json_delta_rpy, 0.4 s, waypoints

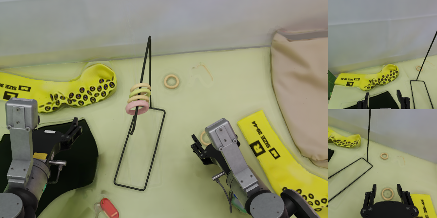R 443 -97 78, 78 28 -56, 40 -91 9, 52. L 464 218 164, 80 -12 -59, -16 -99 -1, 70. Camera 172 21 983, 35 -3 -94, -8 -100 0

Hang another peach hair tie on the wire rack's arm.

{"right": {"position": {"x": 7.7, "y": -12.1, "z": -64.4}, "rotation": {"roll": -1.6, "pitch": 17.0, "yaw": -2.7}}}
